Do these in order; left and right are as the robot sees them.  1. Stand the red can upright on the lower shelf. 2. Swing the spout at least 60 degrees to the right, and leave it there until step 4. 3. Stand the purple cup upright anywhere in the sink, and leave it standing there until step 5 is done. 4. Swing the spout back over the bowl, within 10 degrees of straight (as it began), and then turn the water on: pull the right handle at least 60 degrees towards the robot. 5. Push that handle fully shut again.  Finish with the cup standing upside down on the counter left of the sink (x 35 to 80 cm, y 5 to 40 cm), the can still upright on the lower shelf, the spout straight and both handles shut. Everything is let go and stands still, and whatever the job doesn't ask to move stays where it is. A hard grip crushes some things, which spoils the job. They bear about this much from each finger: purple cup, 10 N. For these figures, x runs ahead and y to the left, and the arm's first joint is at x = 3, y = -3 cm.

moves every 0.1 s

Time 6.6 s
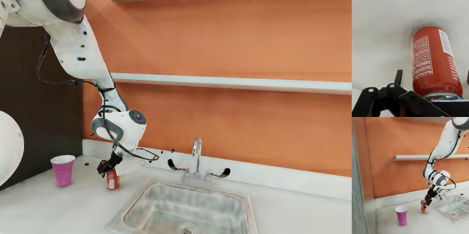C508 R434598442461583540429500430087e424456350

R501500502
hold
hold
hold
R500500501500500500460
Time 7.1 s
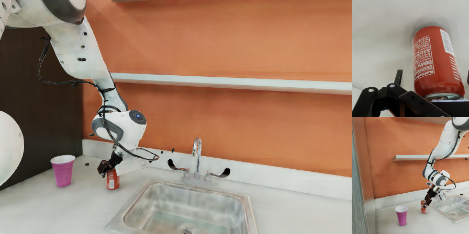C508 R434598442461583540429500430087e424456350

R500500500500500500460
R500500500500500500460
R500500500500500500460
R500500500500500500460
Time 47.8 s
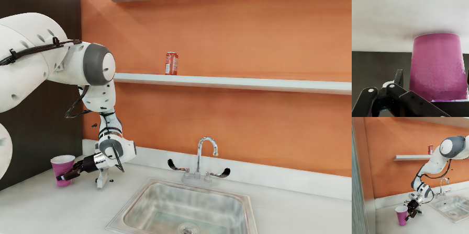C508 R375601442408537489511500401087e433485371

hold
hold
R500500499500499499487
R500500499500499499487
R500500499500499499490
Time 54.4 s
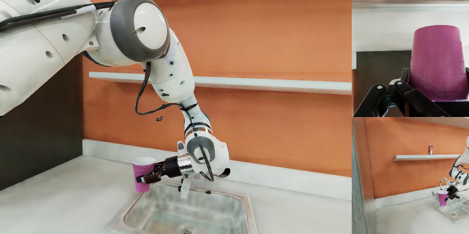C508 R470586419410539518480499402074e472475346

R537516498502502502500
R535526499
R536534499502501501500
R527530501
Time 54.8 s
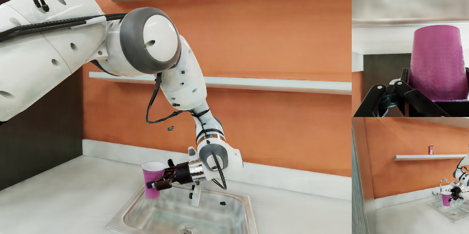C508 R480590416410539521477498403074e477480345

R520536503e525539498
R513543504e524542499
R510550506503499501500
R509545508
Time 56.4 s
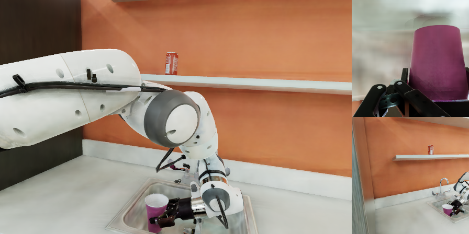C508 R483624415409538519479498402074e489509345

R507518507503502499500
R506518508502502499500
R505516508
R504513508e507518492
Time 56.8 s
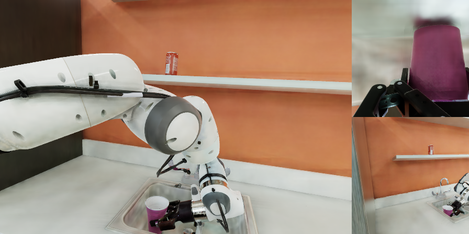C508 R483627415409538519479498402074e490512344

R504511508e507516492
R505509508502502500500
R506508508503502500500
R506509508502502500500
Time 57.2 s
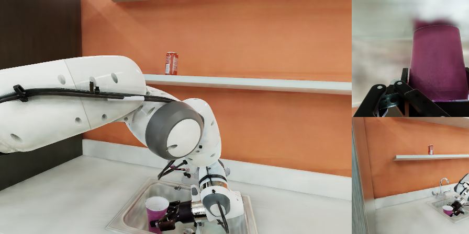C508 R483627415409538519479498402074e491513343

R504508507
R502506505
R501503503
hold
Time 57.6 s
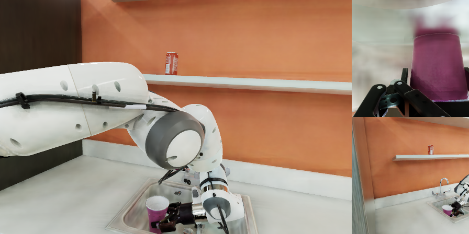C508 R484630417410537521477500403074e491516342

hold
hold
R499499499
R499499498
R499499498
R499499498
R499499498
R499499498
R499499498
R499499498
R499499498
R499499498
R499499498
R499499499
R499499499
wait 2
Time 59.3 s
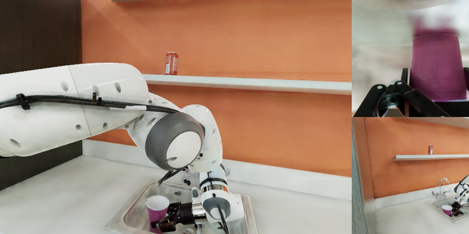C508 R484630417410537521477500403074e491516342

R500498499500500499513
R500498499500500499513
R500499500500500499510
hold
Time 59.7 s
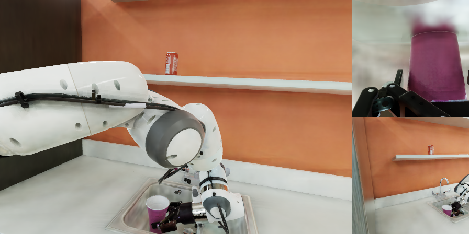C508 R484629417410537521477499403087e491516342

hold
R500502501
R500502501
R500502501
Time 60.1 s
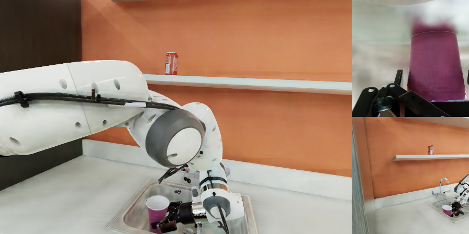C508 R484629417410538521477499403087e491515342

hold
hold
R508497499
R515494497
R528488494
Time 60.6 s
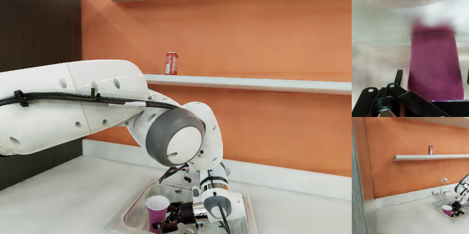C508 R486629416410539521477499403087e492515342

R538482492
R533483493
R534473492500505501500e511494480
R535464492499509500500e512476475
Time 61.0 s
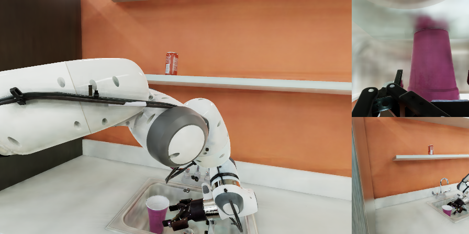C508 R496624415412541523475501403087e493513339

R534446493497516499500
R533432493496522497500
R529423495496526496500
R524419496495527495500
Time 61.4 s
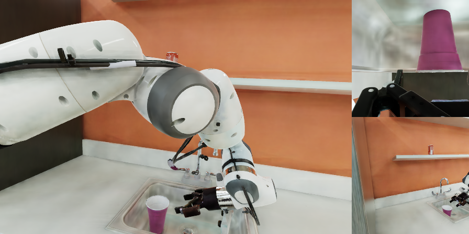C508 R508610414418545537459501409087e495500332

R522421499495528495500
R521426503494528496500
R522432511494529497500
R525437517495529498500
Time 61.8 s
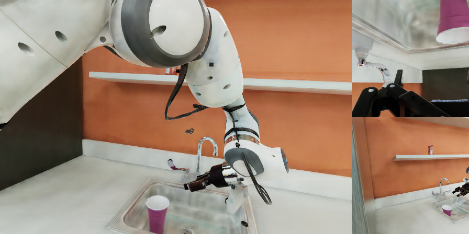C508 R519586417437553556434501425087e486474325

R529443525495529498500
R532446531495529499500
R536450538496529500500
R538453543496529500500
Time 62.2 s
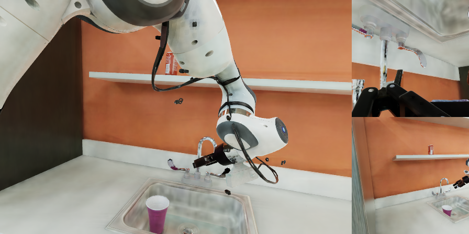C508 R531570425458559569415501447087e478463323

R539456547496529500500
R540457550496529501500
R534468552497525501500
R529479553499521502500
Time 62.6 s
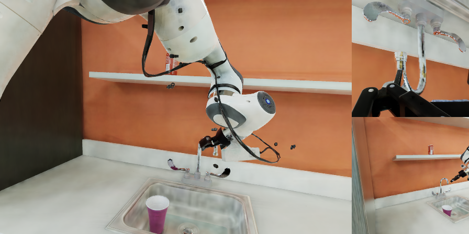C508 R541558438479564574404502471087e473460326

R522491546500516502500
R515507545501511503500
R511521545502507504500
R510525541502505504500
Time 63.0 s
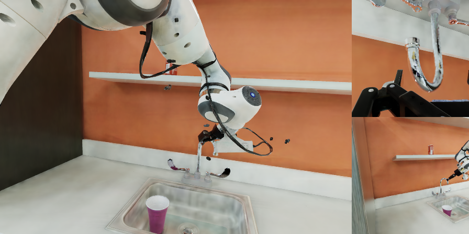C508 R542558448486565575402502480087e472462331

R503527537502504504500
R497525533503503503500
R488517521503503503500
R481509510503502502500
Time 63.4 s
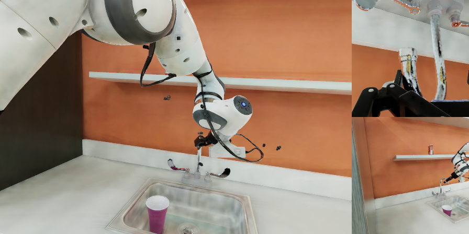C508 R540565454487565575402501482087e473466335

R476503497503501502500
R468501488503500502500
R458501485502499503500
R453500485502499503500
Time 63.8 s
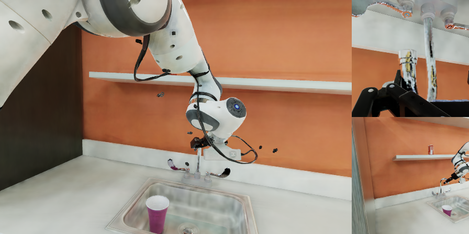C508 R535566451489564576401502484087e471463334

R460499490502498502500
R463498494
R468497498
R472497500
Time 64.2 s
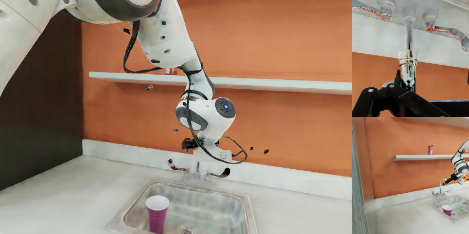C508 R525567448488565575401501483087e467458331

R475497501
R482496502
R485496503
R486496504
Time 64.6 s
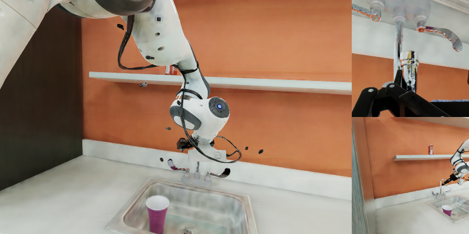C508 R521567447488565575402501483087e465457331

R486496504
R486496505
R485496505
R487496505
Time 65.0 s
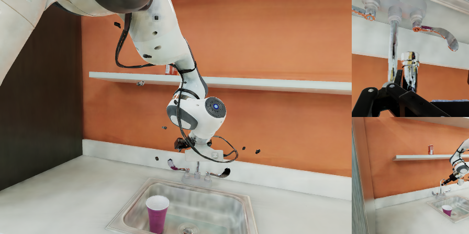C508 R518567448488565575401501483087e464456331

R490496505
R493496505
R494496505
R495496505
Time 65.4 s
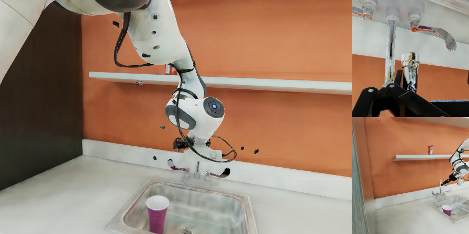C508 R517567448488565575402501483087e464456330

R495496505
R496496505
R497496504
R499496503
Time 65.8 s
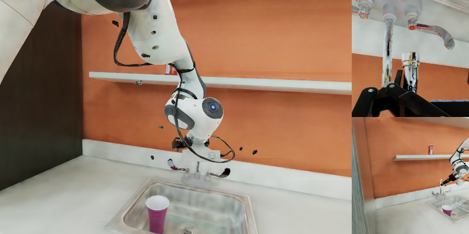C508 R516566448487564576401501483087e464455330

R500497503
R501497502
R501498502
R501498501
R506494491
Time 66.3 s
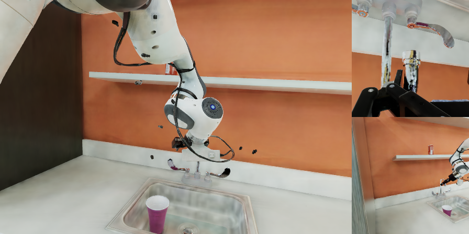C508 R516566448487563576402501483087e464455330

R510489481
R519487470498499499500
R525488460496498497500
R526491458494496496500
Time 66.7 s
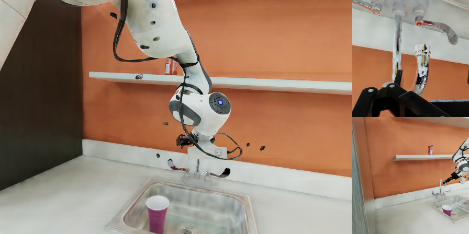C508 R522561443488563577402504482087e463453326

R532500464490493492500
R537507472486490489500
R527510483488493492500
R531513492488493491500
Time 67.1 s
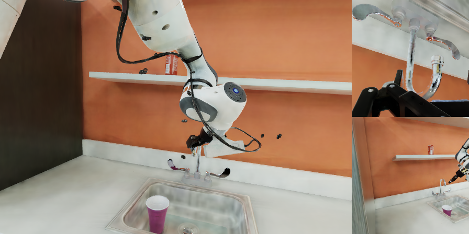C508 R531560434490571570405513473087e463452324

R536517496486491489500
R544521498484490486500
R550523499483489484500
R553527501483489484500
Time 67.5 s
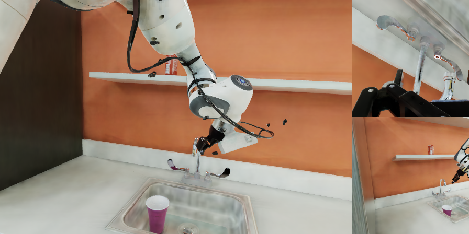C508 R541562432494580559412523459087e465455327

R555529503483489483500
R549536511485491486500
R544542519487493489500
R538545524489495491500
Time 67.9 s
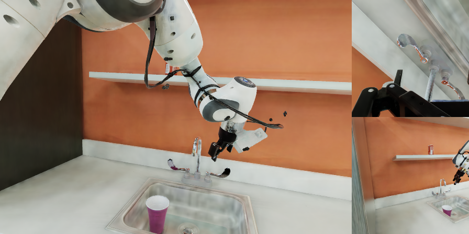C508 R552568434500587549421530447087e470462334

R531549529492498494500
R525550532494500496500
R522551534496501497500
R519540525496502497500
